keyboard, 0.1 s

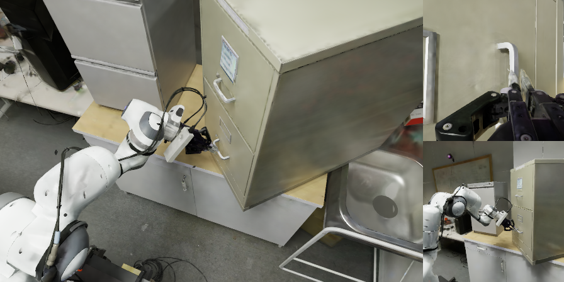R 17 886 549, 79 62 -5, -60 75 -28, 13. Camera 1107, 0 83 56, 100 1 0

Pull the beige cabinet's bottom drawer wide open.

> a13 s6 x12
